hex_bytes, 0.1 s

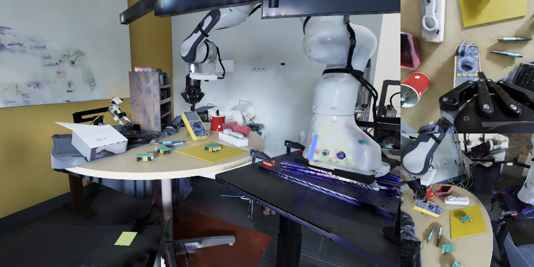R -39 147 1272, -3 100 -1, -84 -3 -54, 1. Camera 304, 0 21 98, 100 1 0

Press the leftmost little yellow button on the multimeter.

7EB80A8207FA8017F9FFE
